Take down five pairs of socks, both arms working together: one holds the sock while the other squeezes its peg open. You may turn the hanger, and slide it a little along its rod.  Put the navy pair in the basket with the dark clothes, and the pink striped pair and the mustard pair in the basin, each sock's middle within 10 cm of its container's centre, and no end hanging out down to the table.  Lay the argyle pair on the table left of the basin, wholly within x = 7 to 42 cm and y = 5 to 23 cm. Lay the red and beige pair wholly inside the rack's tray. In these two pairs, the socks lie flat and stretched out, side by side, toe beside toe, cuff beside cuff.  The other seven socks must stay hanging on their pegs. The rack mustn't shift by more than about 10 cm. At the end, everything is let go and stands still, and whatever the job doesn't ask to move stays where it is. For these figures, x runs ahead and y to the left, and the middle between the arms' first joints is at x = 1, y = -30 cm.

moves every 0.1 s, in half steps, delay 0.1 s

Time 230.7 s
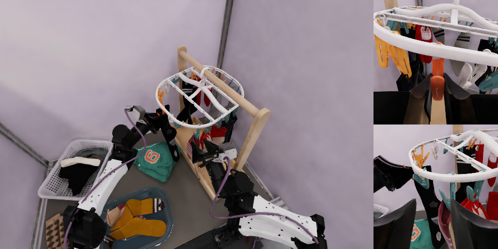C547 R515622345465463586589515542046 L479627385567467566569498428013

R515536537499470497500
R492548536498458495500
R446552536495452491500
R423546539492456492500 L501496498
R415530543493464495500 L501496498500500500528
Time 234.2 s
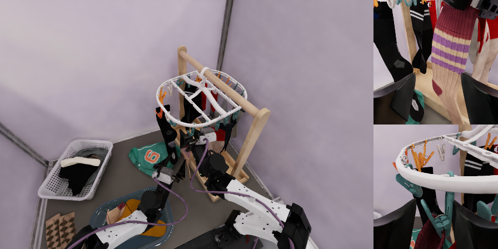C547 R503627365465464586590514542046 L494658347535461586593502463066

R498506499 L516474487513498490500
L511468489513498490500
L506462490513500490500
L501456492513500490500
L501456492511500489500
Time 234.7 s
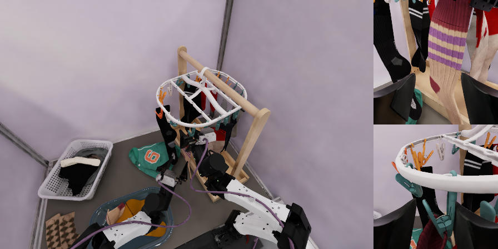C547 R503628365465464587590514542046 L496660347533461586594502465066

L503458493510502491500
L503458493510502491500
L503464493510502491500
L501474492507502494500
L502484494
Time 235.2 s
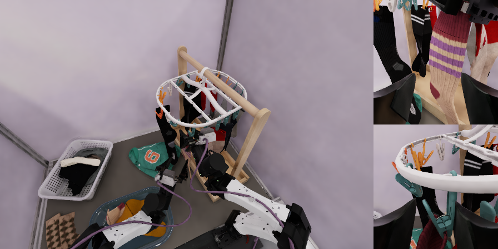C547 R503628365465464587590514542046 L496655346531456584594500465066

L502492496
L501494498
L501496498
L499496497
L499496497
L499496497
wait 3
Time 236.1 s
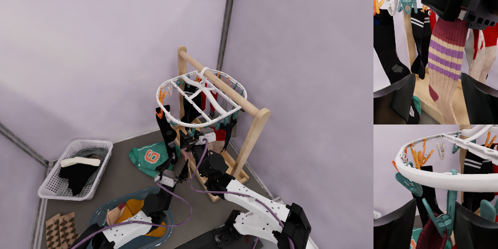C547 R503628365465465587590513542046 L496655346532456584594500465066

hold
hold
hold
L502506501
L502506501
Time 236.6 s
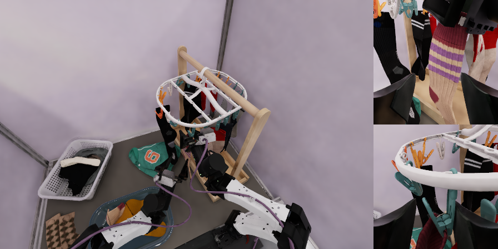C547 R503628365465465587590513542046 L496654346531455584594500465066

L502506501
L502506501
L502506501
L502506501
L502504501
L502504501
R503494497 L500504500
R507490494
R508486492 L528504512500496500500
R508486490 L554504520500492500500
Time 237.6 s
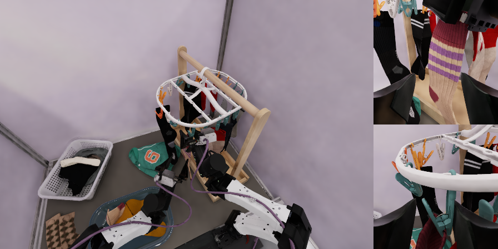C547 R504627365465464586590514542046 L496654346532456584594500465066

R506486492 L561504547500492500500
R506486492 L549522564497490503500
R505484493 L520534567493490506500
R503484497 L506534563493490506500
R503484499 L497528559494490504500
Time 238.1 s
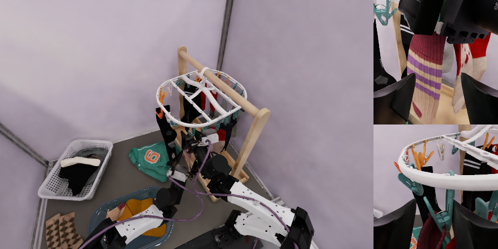C547 R505627363464465586589514543046 L508651351532453582593499464066

R502484501 L496524557494492504500
R502482501 L496528552494492504500
R502482501 L498530547494494504500
R502480501 L499530543497494503500
R502482501 L498528536497496503500
